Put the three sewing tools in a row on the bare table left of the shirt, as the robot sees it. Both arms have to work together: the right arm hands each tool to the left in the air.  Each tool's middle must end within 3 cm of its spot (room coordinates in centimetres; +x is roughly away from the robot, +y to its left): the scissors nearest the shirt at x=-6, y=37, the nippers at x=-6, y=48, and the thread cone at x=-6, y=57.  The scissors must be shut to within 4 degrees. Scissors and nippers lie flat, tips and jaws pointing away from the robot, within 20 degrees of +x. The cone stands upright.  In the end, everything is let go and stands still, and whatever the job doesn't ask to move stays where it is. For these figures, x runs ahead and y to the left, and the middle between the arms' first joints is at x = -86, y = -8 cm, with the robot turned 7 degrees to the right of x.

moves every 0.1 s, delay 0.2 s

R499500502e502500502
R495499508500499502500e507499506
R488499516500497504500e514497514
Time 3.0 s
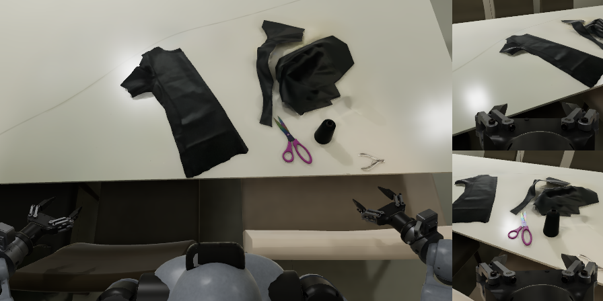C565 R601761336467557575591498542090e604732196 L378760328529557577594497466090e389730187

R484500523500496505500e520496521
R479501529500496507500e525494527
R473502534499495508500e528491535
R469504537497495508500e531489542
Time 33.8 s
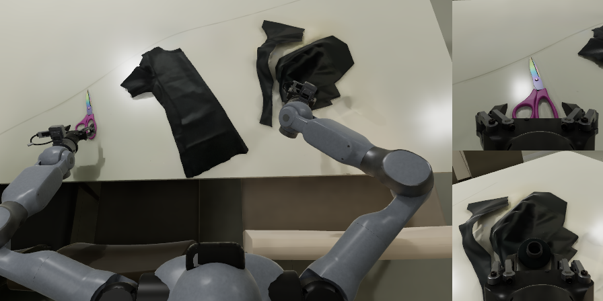C565 R559774442520561577594510468055e601695321 L354806419491561578599500511089e360707286

R411474510504465496490e483485509
R416479498502466495490e483485508
R420486486500467495490e482485507
R429490477498469494490e482485506
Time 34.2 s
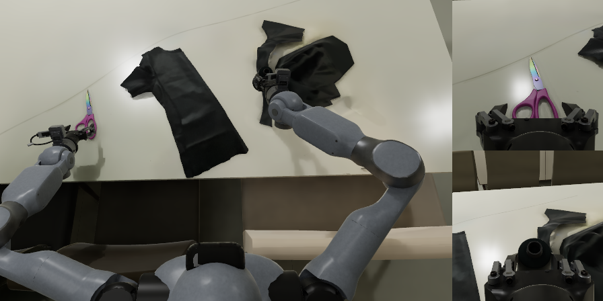C565 R521763448480556580598505520055e595689325 L354806419491561578599500511089e360707286

R440496470496472493490e483485505
R450500466495474493490e483486505
R461503465494477493490e484487504
R472504468494481493490e486489503
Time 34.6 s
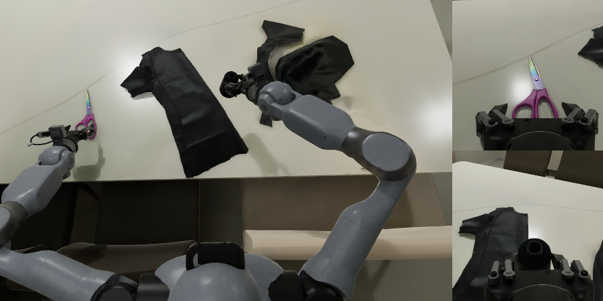C565 R493761436453563562580500560055e588684328 L354806419491561578599500511089e360707286

R479504472495485494490e488490502
R486504476495489495490e490492502
R492504482496492495490e493494501
R497502491498495497490e495496501
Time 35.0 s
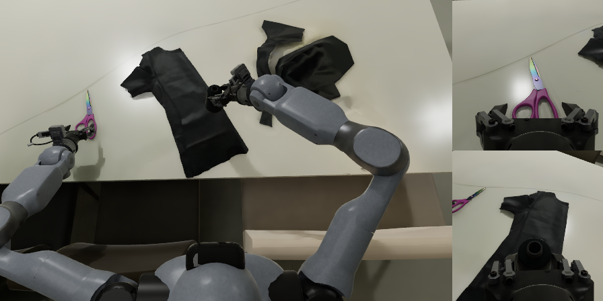C565 R483763423446572544563500577055e583680329 L354806419491561578599500511089e360707286

R499501497e498498500
hold
hold
hold
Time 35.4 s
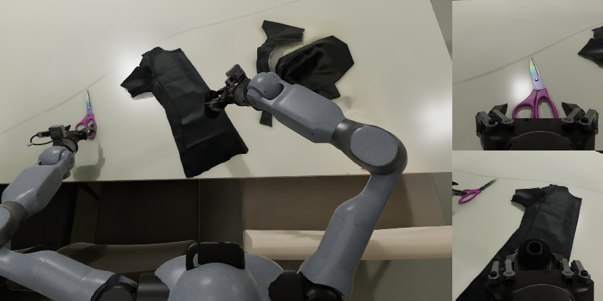C565 R482763420446574540560500580055e582678329 L354806419491561578599500511089e360707286

hold
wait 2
L529493511501505499500e502498506
L602474532505520497500e508492520
L691447544511539496500e517483536
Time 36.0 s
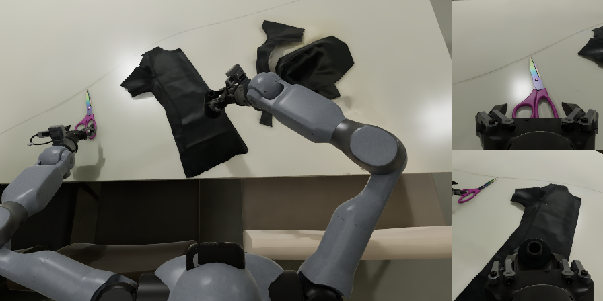C565 R482763420447574540560500580055e582678329 L357806420492561578600500510089e361706289

L640460527508529497500e513487526
L654457500507532497500e516483527
L599472494505521498500e510488516
L651454477508532497500e519481526
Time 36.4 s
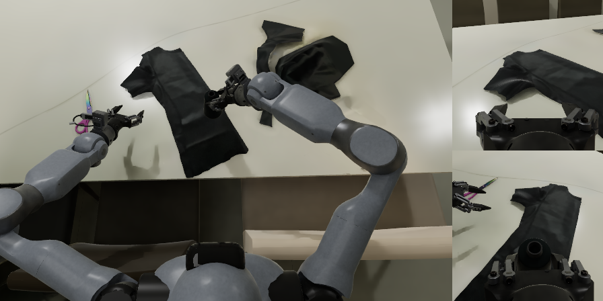C565 R482763420447574540560500580055e582678329 L416790429530552580594498466089e366701299

L650456455508536499500e520478525
L612467464505526498500e516483519
L551484477502512499500e508491508
L520495489501505500500e503496503
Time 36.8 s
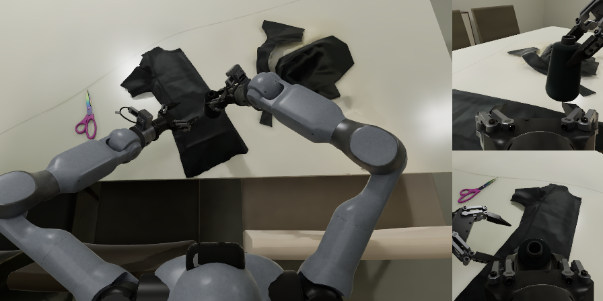C565 R482763420447574540560500580055e582678329 L471773415563543565572499430089e372695306

L513495494501503500500
L501498500
hold
hold
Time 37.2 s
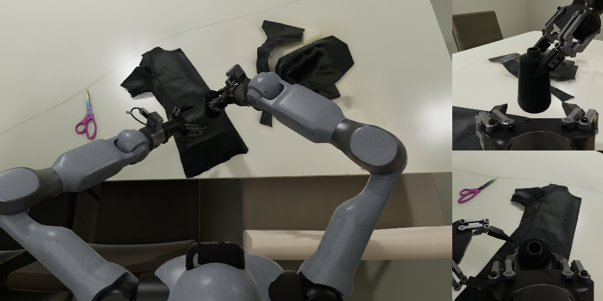C565 R482763420447574540560500580055e582678329 L476772412566542562569500427089e374694308

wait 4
L504500504
L508500507
L507499507
L506500506
L506500507
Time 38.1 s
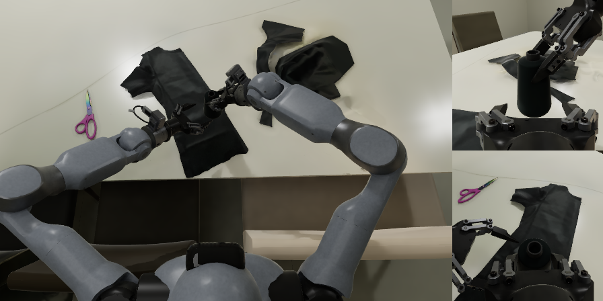C565 R482763420447574540560500580055e582678329 L478772414566542562568500427089e376693310

L507500507
L506500507
L505500506500500500500
L505500505
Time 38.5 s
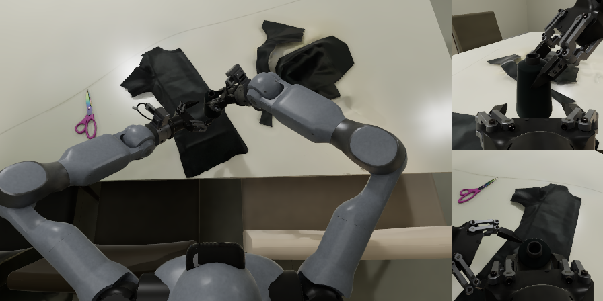C565 R482763420447574540560500580055e582678329 L480772416566542562568500427089e378693312

L504500504
L503500504500500500495
L503500504500500500495
L504500504
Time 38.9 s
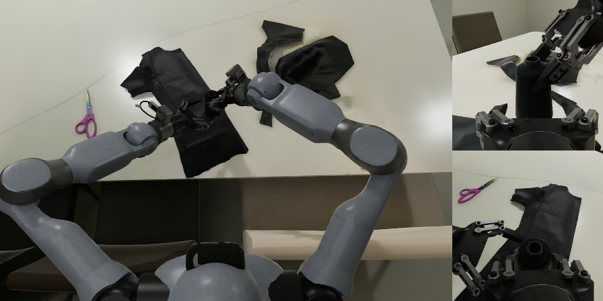C565 R482763420447574540560500580055e582678329 L482772418566543562568501427088e379693314

L504501504
L504501504
L504500504
L504500504
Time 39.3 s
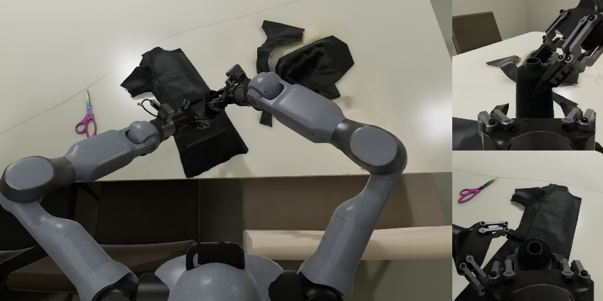C565 R482763420447574540560500580055e582678329 L483772419566543562568501427085e381693315

L503500504
L503500504
L504500504
L504500503
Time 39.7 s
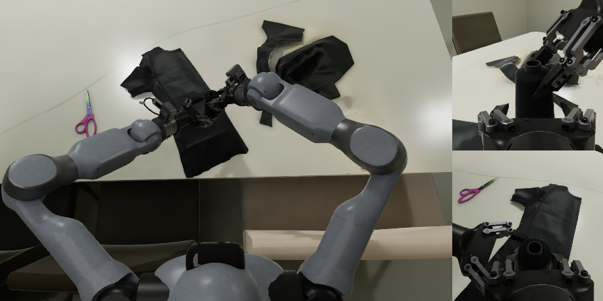C565 R482763420447574540560500580055e582678329 L485772420566543562568501427085e382693316

L502501502500500500460
L500501501500499500460
L500501501500499500460
L501500500500500499460
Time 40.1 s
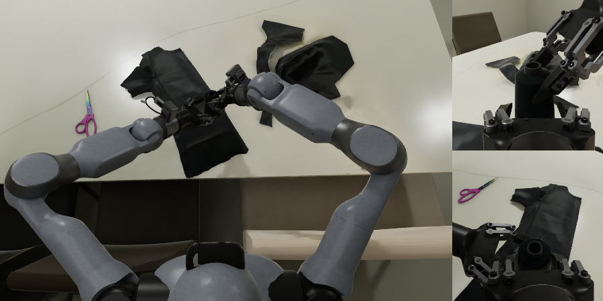C565 R482763420447574540560500580055e582678329 L486772421566543562568502427063e383694317

L501500500499500499460
L500500500499500500460
hold
hold
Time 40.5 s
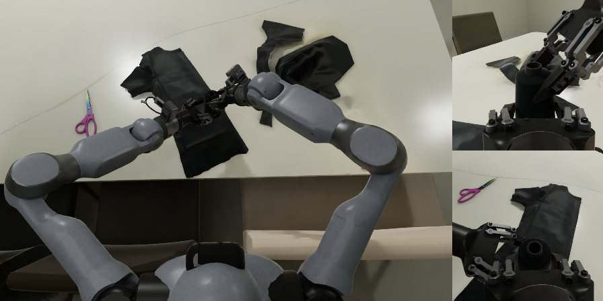C565 R482763420447574540560500580055e582678329 L486772421566543562568501427063e383694317

hold
hold
R500499500500500500516
R500499500500500500516
R500499500500500500514
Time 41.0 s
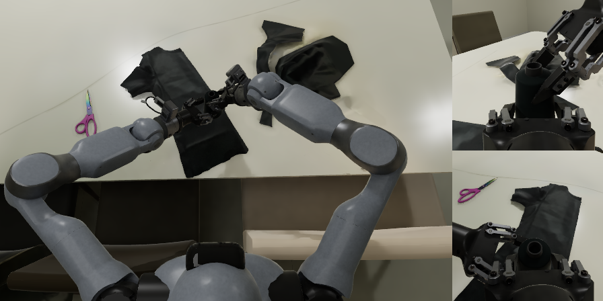C565 R482763420447574540560500580056e582678329 L486772421566543562568501427063e383694317

R500500500500500500505
hold
hold
hold
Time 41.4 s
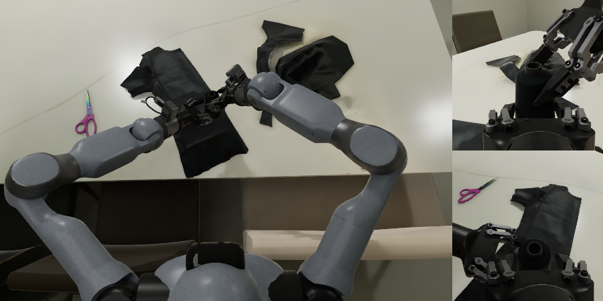C565 R482763421446574540560500580070e582678329 L486772421565543562568501427063e383694317

R502497498
R505493496
R508490495500500500507
R508489494500500500507e501480490
R507491493500500500506e497478490
R509492494500500499514
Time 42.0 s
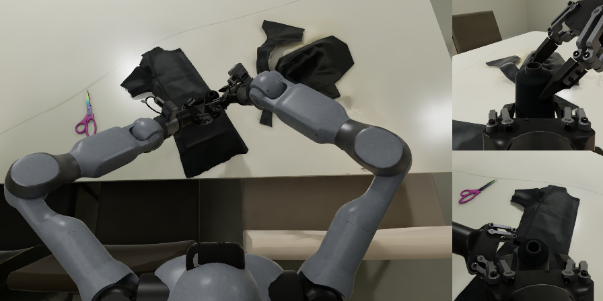C565 R484759419446574540560501580075e583675327 L486772421566543562568501427063e383694317

R509494493500500499513
R509493494500500500509
R506497496e498489494
R503501498e495491497
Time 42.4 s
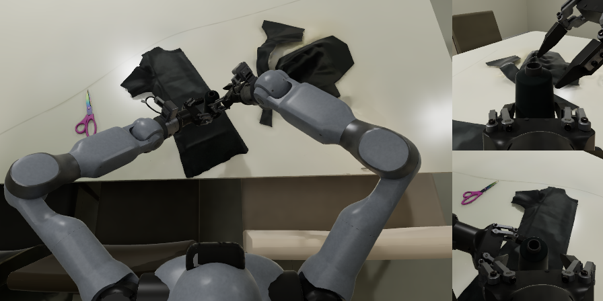C565 R486755417446574541560500580088e584670324 L486772421566543562568501427063e383694317

R501503498
R501503498
R501502499
R501502499
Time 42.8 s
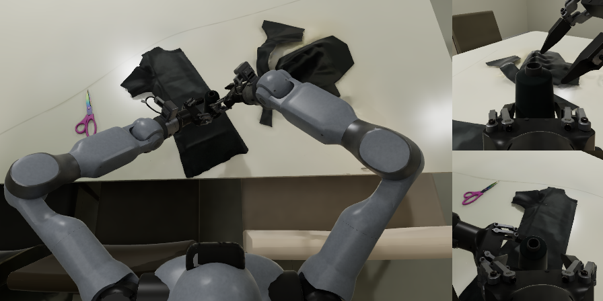C565 R487755416446574541560500580088e583668323 L486772421566543562568501427063e383694317

hold
hold
hold
hold
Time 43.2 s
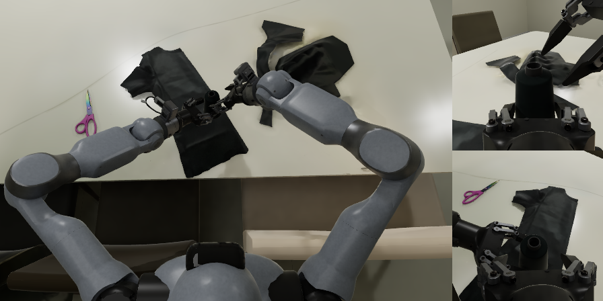C565 R487755416446574540560500580088e583668323 L486772421566543562568501427063e382694317

L491502508500497499490e499503500
L464506528500490498490e496509498
L424515551499479498490e492517496
L379523567499468498490e489523493
L342530567498462498490e487527491
L395521537499476499490e492518493
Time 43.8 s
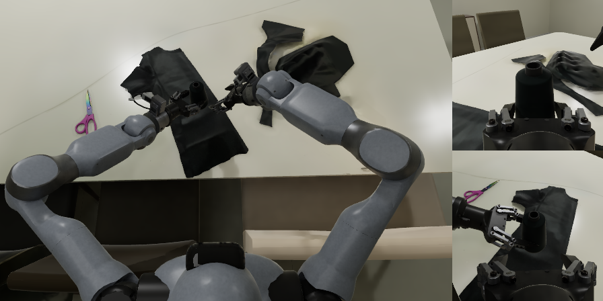C565 R487755416446574540560500580088e583668323 L459776440548542577585498448063e380699316

L377523526499473500490e491519492
L331530519498463499490e490525489
L363525508498472501490e490518489
L360523489499472501490e490518488
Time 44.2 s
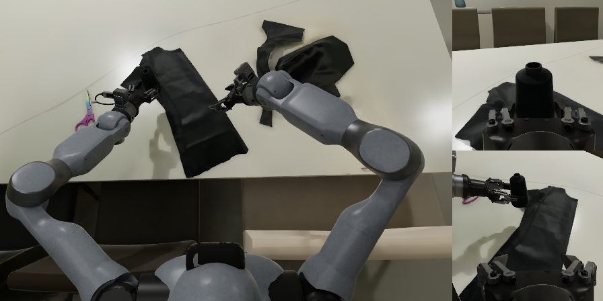C565 R487755416446574540560500580088e583668323 L402786456510543590599495491063e377707313

L336523473500465501490e491521488
L367519471499473503490e491515488
L383512461499476503490e492513488
L384509453500475502490e494514490
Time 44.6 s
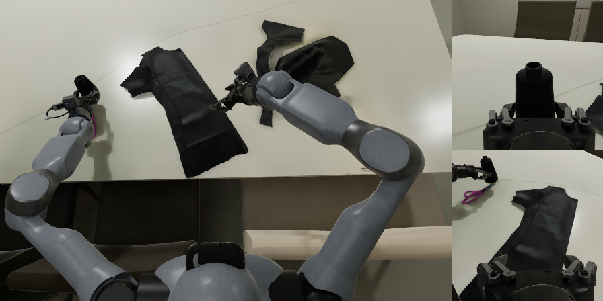C565 R487755416446574540560500580088e583668323 L343794449472544586595498532063e373715308

L408508458499481502490e494510490
L432503464500486502490e495507492
L460503478500491501490e499506497
L470503481499494502490e498504496
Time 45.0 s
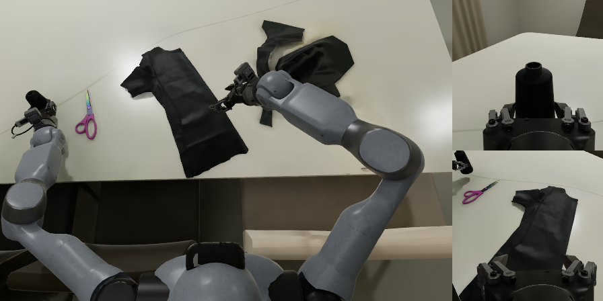C565 R487755416446574540560500580088e583668323 L311796437451543576584498554063e370718305

L491501494
L500502499
L500502499
L500502499
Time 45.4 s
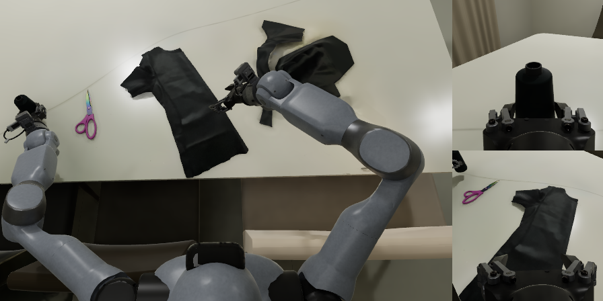C565 R487755416446574540560500580088e583668323 L303797433447542573581500559063e370719304

L500502499
L500502499
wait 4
L500504500
L500507500
L500508500
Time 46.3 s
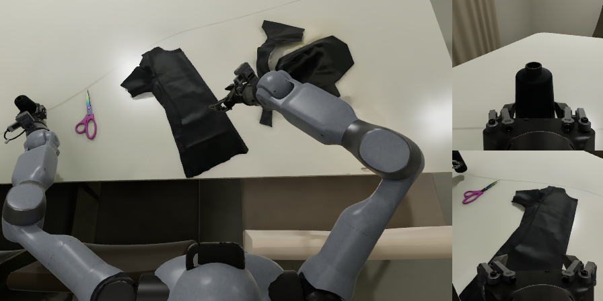C565 R487755416446574540560500580088e583668323 L303797433447542573581501559063e370720304

L500505500
L499504500e504497507
L500504501e505496508
L500502501
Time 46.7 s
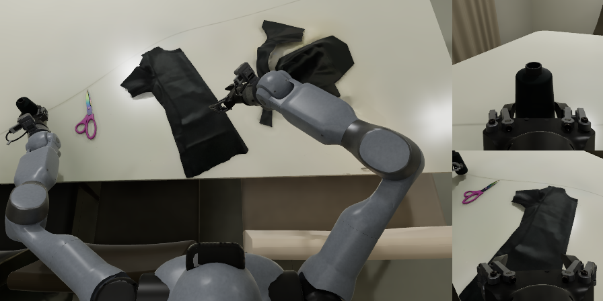C565 R487755416446574540560500580088e583668323 L303801432447543573581499559063e371721305

L499502500
L499503500
L500505500
L500505501
